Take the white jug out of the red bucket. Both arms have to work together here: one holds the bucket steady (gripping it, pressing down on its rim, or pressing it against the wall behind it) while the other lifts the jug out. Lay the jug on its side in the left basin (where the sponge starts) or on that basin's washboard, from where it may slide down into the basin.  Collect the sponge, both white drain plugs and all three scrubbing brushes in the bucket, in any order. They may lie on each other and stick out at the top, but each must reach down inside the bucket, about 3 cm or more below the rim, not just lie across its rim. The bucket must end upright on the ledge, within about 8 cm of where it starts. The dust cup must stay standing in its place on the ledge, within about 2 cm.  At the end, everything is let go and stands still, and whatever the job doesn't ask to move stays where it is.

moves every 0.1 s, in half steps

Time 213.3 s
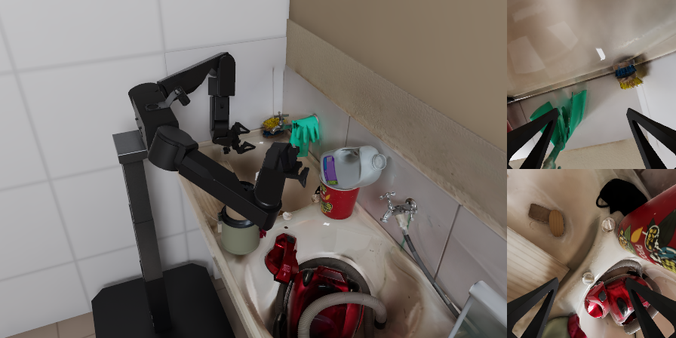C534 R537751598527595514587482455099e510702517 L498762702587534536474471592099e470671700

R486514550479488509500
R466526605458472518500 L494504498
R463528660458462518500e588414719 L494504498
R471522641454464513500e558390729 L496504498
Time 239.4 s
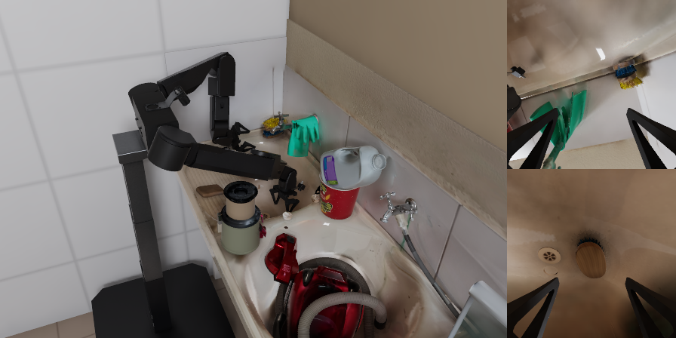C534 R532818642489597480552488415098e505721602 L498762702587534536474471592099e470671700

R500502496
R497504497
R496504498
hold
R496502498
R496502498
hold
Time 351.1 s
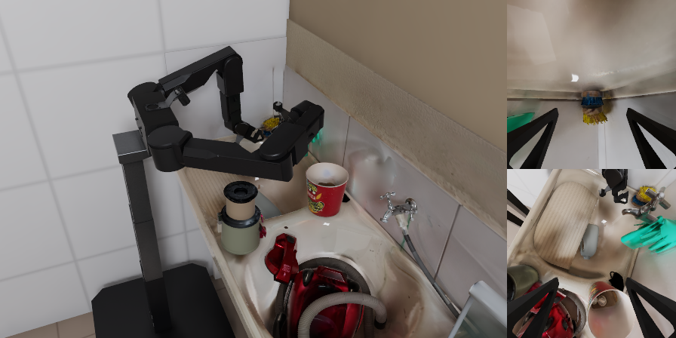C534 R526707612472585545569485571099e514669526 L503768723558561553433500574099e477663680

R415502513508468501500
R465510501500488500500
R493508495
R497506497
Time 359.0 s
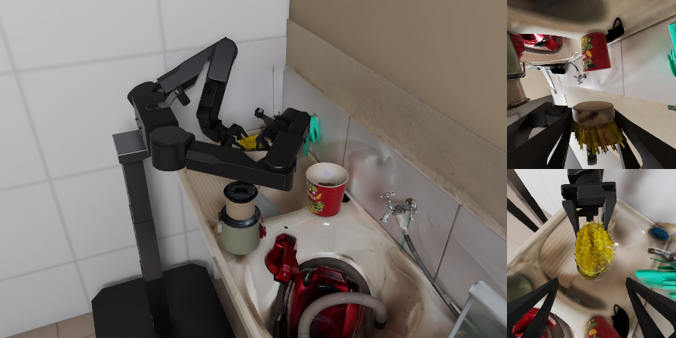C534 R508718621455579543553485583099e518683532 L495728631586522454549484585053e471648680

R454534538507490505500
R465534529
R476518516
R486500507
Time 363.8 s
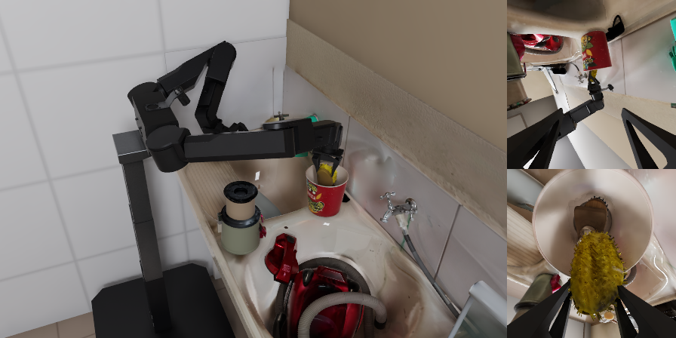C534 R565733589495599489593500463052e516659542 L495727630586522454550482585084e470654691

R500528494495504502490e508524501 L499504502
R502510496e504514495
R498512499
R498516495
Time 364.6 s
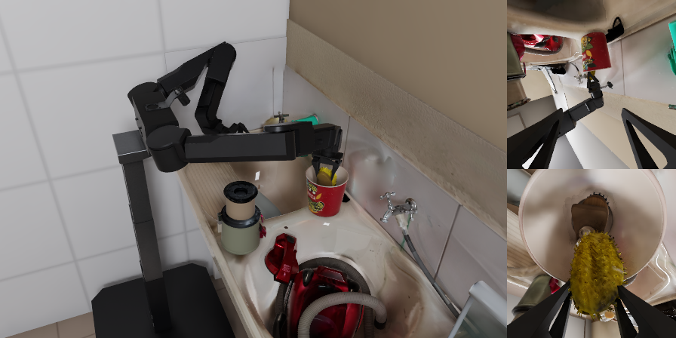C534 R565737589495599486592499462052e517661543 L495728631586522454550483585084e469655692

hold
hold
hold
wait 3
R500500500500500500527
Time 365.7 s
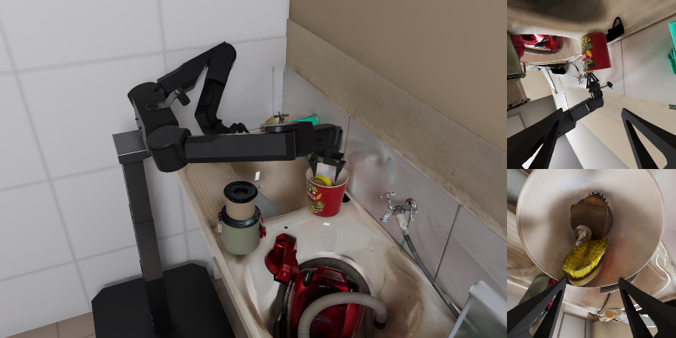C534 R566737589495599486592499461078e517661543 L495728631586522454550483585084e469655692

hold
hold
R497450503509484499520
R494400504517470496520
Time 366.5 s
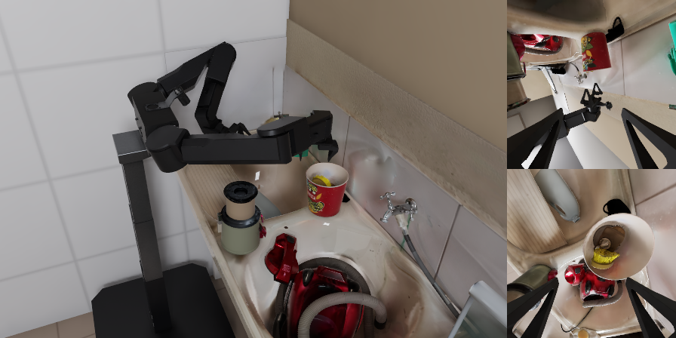C534 R553720596496599512600503505099e512656530 L495728631586522454550483585084e469655692

R398468545539442501500e480496453
R398464545539440501500e485502462
R401462542536440497500
R399464546539442499500
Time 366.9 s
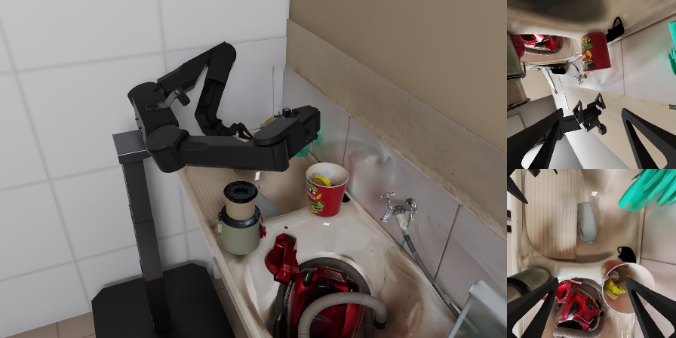C534 R533713605486592537588495547099e509658523 L495728631586522454550483585084e469655692

R396478544538442502500
R395484541538440502500
R438488525523466501500
R477494508506492500500
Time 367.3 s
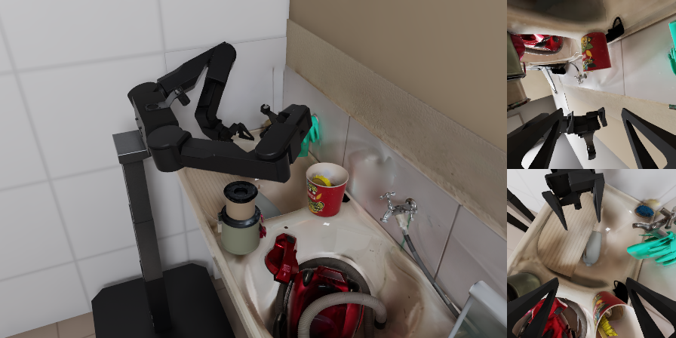C534 R518710612472583548570483570099e511666521 L495728631586522454550483585084e469655692

R496496500
R496498498
R496498498
R496498498
hold
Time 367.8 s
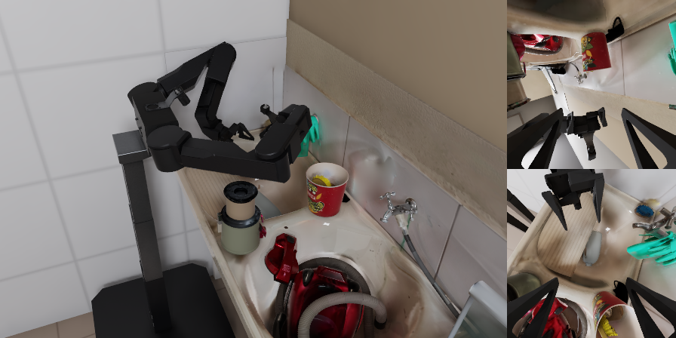C534 R517710612472583548570483570099e511666521 L495728631586522454550483585084e469655692

hold
L500508504500498504500e500502500
L503530519502492512500e503502499
L508560540504484521500e505504493
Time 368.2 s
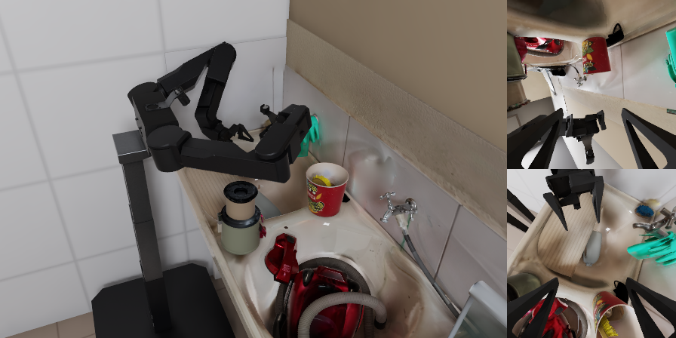C534 R517710612472583548570483570099e511666521 L494731632586527457548486587084e470656692

L514592566511476532500e509506489
L516608588513468538500e510508485
L514614609512460539500e513508479
L509614627512454539500e513510477
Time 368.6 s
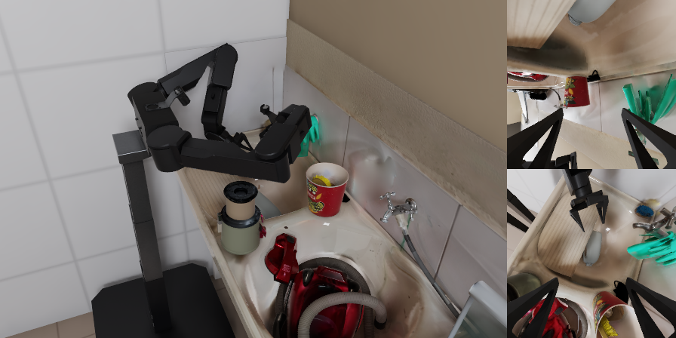C534 R517710612472583548570483570099e511666521 L495753650581555480528495596084e472657689

L508604646511448537500e513510477
L510588657509444530500e513512477
L513568669511442520500e513512477
L521546672509442510500e513512477
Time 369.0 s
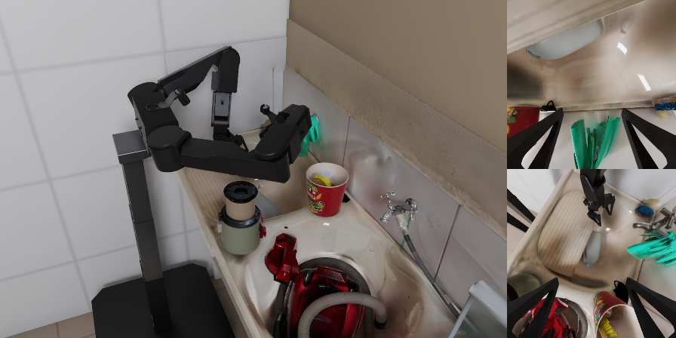C534 R517710612472583548570483570099e511666521 L493772681567573512486496599084e474660686

L525526672508444501500e513512479
L534502667510452491500e509512482
L541484655510458485500e509510484
L542470640509464482500e509508484
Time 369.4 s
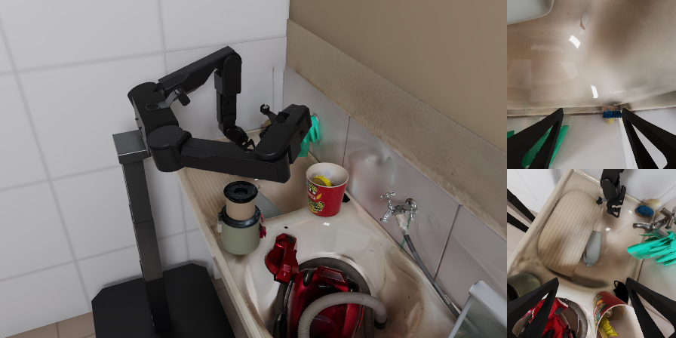C534 R517710612472583548570483570099e511666521 L497774711560571537451496587084e476663683

L546460620508474480500e508506486
L542456599508482480500e505506489
L535462574507488483500e504504491
L524472547506494490500e503500493
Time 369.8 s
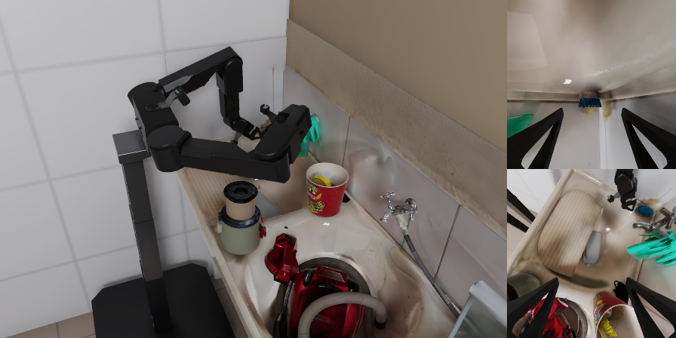C534 R517710612472583548570483570099e511666521 L503769727562564546440501580084e477665681

L516482519504498495500e500498494
L509488506
L507490503
L505492504
L505492504
L507492505
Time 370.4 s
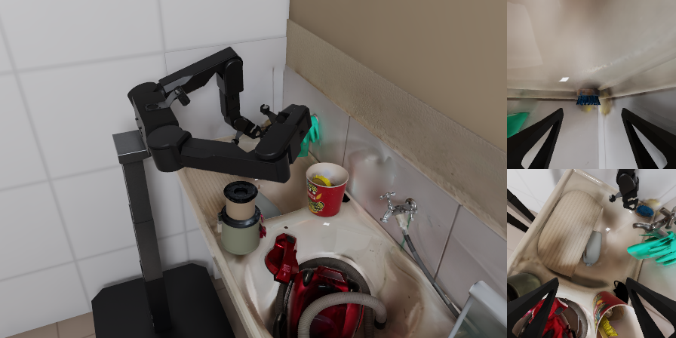C534 R517710612472583548570483570099e511666521 L504768729562562547439500579084e477665681

L505494504
L504496502
L502496501
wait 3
L528512516503500499495
L555526529503500499495
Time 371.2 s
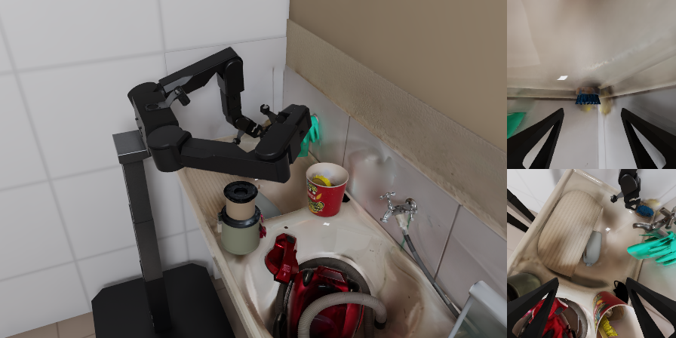C534 R517710612472583548570483570099e511666521 L505768731562562548439500579083e478665681

L569530532502502496494e496534537
L554540526e489534549
L545532527495500496500
L538528533
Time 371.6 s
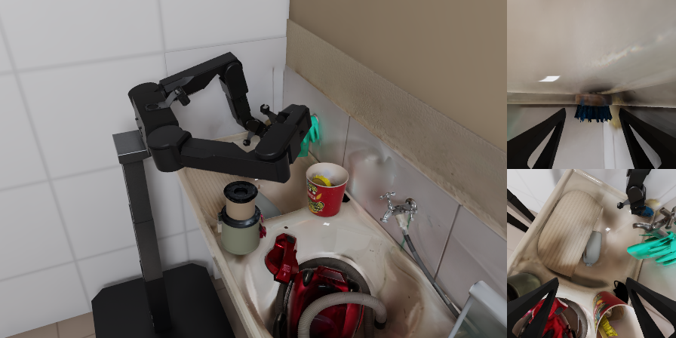C534 R517710612472583548570483570099e511666521 L519773737563561548439500579077e477672687

L522520520e491522529
L504512510e489508526
L494508504
L494508500
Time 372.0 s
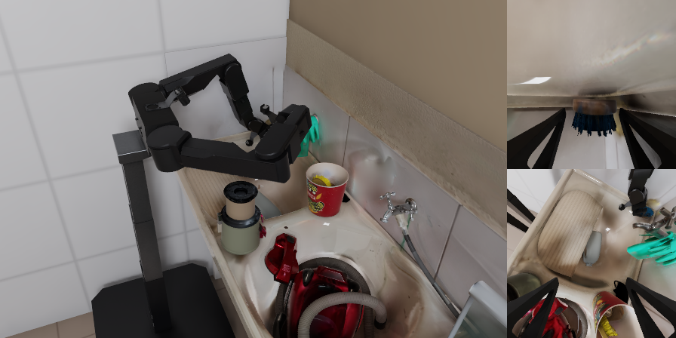C534 R517710612472583548570483570099e511666521 L521774739564560548440500580077e476674689

L494508500499500502460
L494508500499498502460
L493508501500498500460
L496506498498500499460
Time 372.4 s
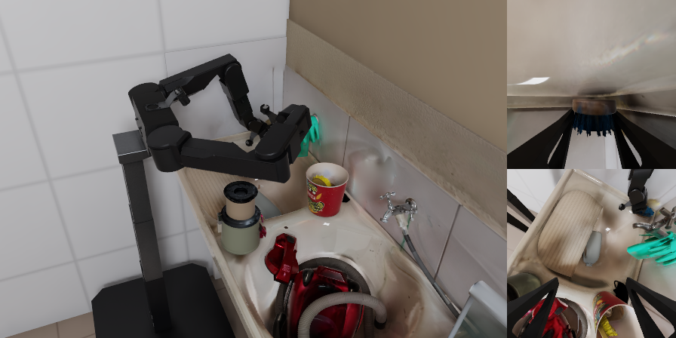C534 R517710612472583548570483570099e511666521 L521774739564560549439500580052e476674689

L494508500497500501460
L495506502499500502460
L496506500
L496504498
L496504498
L498504499
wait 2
L498504499
L498504499
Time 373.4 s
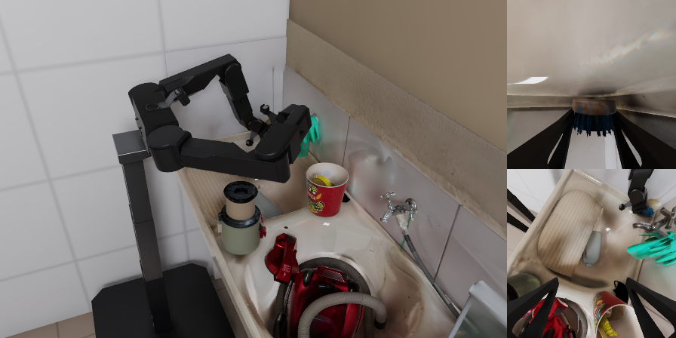C534 R517710612472583548570483570099e511666521 L521774740564560549439500580052e476674690

hold
hold
hold
L498502499500500500516
L498502499500500500516
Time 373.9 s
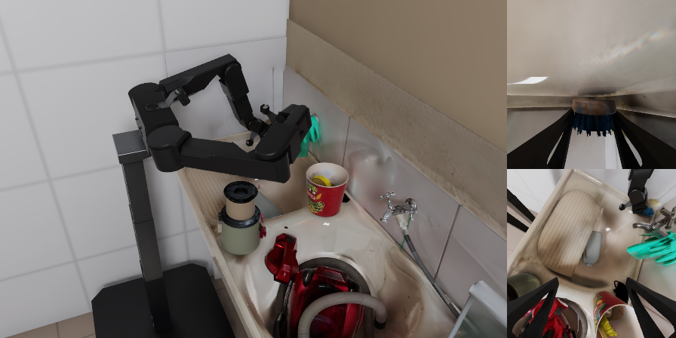C534 R517710612472583548570483570099e511666521 L520775740564560548439500580059e476674690

L498502499500500500514
L504490502
L509484504
L506490502
L506490502
L509492506
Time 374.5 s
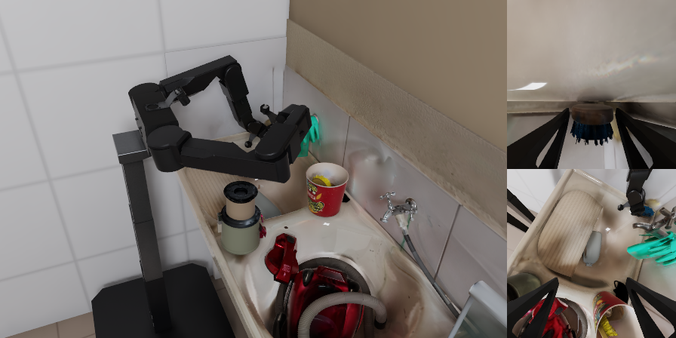C534 R517710612472583548570483570099e511666521 L519776739563561548439500580066e476675690

L514496508
L514498508e487498527
L510498506e487496527
L505498504495494496500
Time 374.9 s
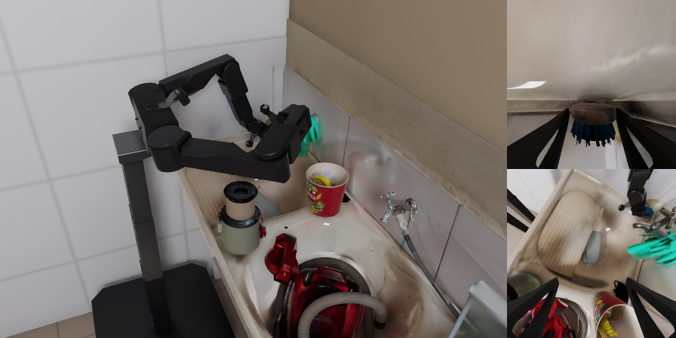C534 R517710612472583548570483570099e511666521 L520776740563561548440500580066e474674693

L504500502
L506500500
L506500500
L504498500
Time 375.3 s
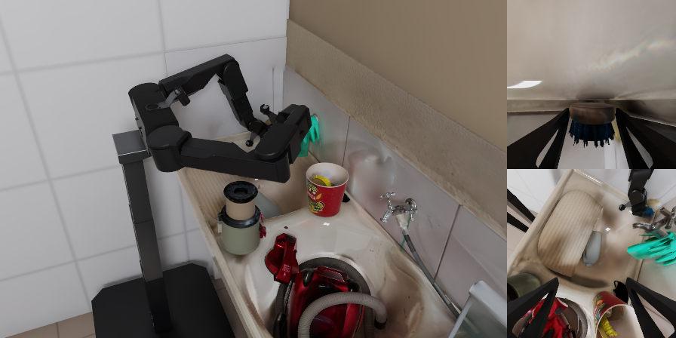C534 R517710612472583548570483570099e511666521 L521776740563561548439500580066e474674694

hold
hold
hold
hold
L503500499500502500460
